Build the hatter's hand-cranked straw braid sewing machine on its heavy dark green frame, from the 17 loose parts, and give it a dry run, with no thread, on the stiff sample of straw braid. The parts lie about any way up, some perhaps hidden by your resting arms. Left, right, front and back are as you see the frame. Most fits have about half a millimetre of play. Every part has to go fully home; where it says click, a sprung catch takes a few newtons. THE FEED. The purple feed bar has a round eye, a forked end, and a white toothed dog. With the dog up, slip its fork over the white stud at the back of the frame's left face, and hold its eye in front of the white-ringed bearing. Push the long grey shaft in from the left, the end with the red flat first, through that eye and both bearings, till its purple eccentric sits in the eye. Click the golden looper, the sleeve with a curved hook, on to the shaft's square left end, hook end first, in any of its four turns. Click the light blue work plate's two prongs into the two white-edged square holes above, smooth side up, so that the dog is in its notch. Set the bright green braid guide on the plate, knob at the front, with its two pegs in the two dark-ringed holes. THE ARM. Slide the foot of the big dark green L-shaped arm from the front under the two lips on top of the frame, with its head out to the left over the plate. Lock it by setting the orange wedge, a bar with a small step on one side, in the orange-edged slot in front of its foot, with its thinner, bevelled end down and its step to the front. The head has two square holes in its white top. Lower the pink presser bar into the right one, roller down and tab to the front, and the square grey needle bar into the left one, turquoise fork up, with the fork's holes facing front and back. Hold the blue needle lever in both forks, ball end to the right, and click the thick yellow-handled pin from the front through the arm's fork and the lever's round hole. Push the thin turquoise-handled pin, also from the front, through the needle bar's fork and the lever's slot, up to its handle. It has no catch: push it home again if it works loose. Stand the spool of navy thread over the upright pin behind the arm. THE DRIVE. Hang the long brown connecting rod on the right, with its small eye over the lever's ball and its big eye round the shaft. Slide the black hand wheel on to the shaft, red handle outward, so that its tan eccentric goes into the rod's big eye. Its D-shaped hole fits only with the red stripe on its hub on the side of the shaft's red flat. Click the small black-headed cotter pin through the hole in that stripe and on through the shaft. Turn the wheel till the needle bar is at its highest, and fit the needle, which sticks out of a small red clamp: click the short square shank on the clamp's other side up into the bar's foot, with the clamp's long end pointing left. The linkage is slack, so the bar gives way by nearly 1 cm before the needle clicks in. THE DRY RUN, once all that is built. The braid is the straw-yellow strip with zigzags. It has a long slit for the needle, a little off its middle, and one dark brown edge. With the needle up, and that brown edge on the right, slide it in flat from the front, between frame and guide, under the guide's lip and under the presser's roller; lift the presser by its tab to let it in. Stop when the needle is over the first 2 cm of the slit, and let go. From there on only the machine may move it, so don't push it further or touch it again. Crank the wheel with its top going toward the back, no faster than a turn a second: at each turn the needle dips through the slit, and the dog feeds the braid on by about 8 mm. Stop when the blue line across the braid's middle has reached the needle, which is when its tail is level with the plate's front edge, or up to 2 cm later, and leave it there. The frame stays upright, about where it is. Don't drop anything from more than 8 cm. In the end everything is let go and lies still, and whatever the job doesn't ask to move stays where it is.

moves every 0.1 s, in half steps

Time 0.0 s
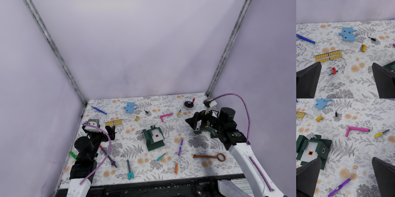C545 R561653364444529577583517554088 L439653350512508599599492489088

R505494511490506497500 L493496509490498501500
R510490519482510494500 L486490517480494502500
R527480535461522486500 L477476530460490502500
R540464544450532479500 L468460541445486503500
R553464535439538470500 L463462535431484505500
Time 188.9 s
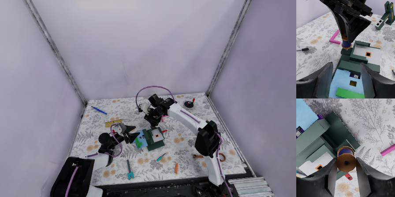C545 R504685374454587519529495595032 L481674356581493558558499419047

R511530495492490499500
R510534497490494499500
R512536501490496497500
R512534501490498497500
R510538503490498497500
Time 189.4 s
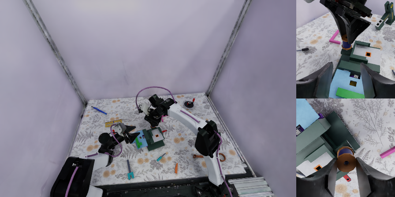C545 R504686374453587517526495596032 L481674356581493558558499419047

R508544505490500497500
R508542505490500497500
R502542500490500497500
R498542498488500497500
R496540498490500495500
R495540493490500497500
R495538489490500497500
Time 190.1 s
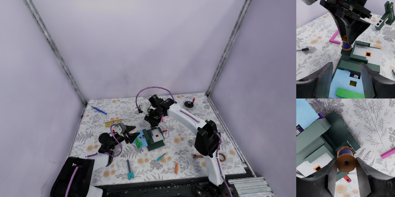C545 R504687374454587517526495597032 L481674356581493558558499419047

R501538492490502497500
R505536488490502497500
R509538493490502497500
R500500500500500500500
R500500500
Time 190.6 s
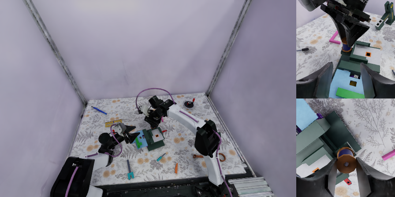C545 R504689374454587516526496597032 L481674356581493558558499419047

R500496500
R500496500
R500496500500500500534
R500496500500500500534
R500496498498500500526
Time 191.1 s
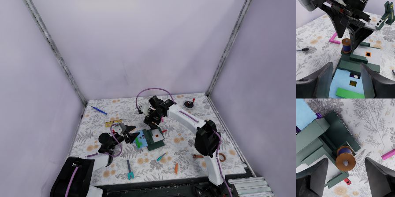C545 R504689374454587517526495596065 L481674356581493558558499419047

R500496498
R505486494
R509476491
R519456486
R528434481
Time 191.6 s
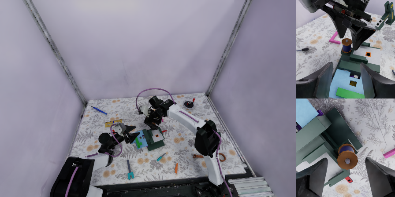C545 R505690373456588515526497597065 L481674356581493558558499419047

R567408490492526503500
R603386496486552503500
R646384510476590504500
R673392519468618501500
R680418513460636500481
